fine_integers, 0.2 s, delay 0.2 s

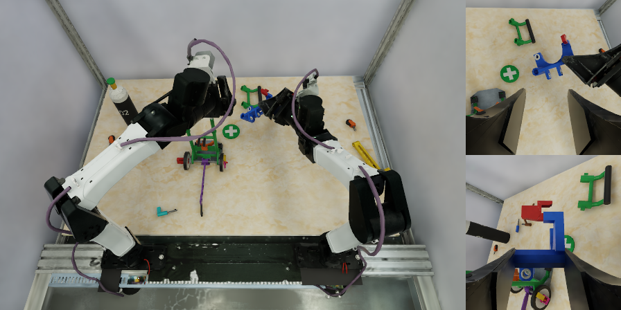R 435 -129 221, 87 44 -21, 18 -69 -71, 54. L 360 4 341, 83 -39 -40, -27 -91 31, 51. Camera -158 -46 946, 49 4 -87, 1 -100 -4
43469,-12928,22076,-19676,3331,-12874,5380,36002,432,34147,23236,-1023,14073,5112

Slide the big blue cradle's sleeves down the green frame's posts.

42444,-12152,25281,-17783,5017,-12782,4070,37710,-3030,29839,22888,1495,12421,5142
